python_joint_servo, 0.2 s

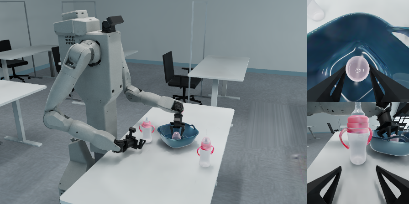R joints 21 -27 15 94 -10 18 53, 332 -86 48, 28 94 -18, 96 -29 0, 89. L joints 12 12 -19 -80 -32 18 72, 565 37 59, 10 -63 -77, -99 -16 1, 59. Camera 994 -1663 951, -31 89 -34, 94 33 0
right.servo_j([0.374, -0.463, 0.267, 1.636, -0.179, 0.318, 0.933])
right.gripper.move(0.089)
left.servo_j([0.214, 0.216, -0.334, -1.391, -0.554, 0.312, 1.248])
left.gripper.move(0.059)

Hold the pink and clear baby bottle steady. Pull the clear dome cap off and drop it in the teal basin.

right.servo_j([0.383, -0.471, 0.260, 1.639, -0.189, 0.332, 0.941])
right.gripper.move(0.090)
left.servo_j([0.223, 0.203, -0.335, -1.349, -0.553, 0.281, 1.221])
left.gripper.move(0.019)
